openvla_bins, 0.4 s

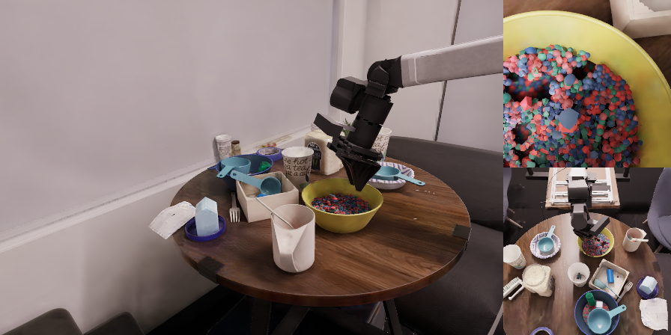R 247 37 686, -31 88 35, -11 -41 91, 28. Camera 391, -8 -92 -38

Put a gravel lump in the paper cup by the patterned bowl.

128 133 129 126 128 127 96
